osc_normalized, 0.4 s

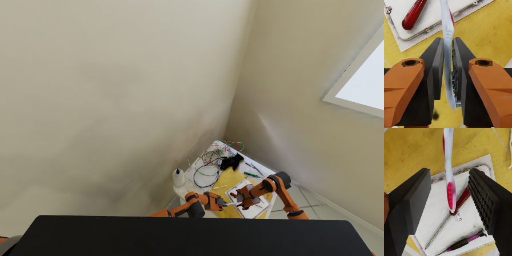R 308 -263 129, 11 11 -99, 97 18 13, 36. L 303 -189 87, 13 -62 -77, -99 -4 -13, 8. Base. Camera 56 -2 974, 72 1 -70, 2 -100 -1

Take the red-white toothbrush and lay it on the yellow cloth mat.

[0.092, -0.378, 0.342, 0.004, 0.004, 0.004, -1.00, 0.000, 0.000, 0.000, 0.000, 0.000, 0.000, 1.00, 0.000, 0.000, 0.000]
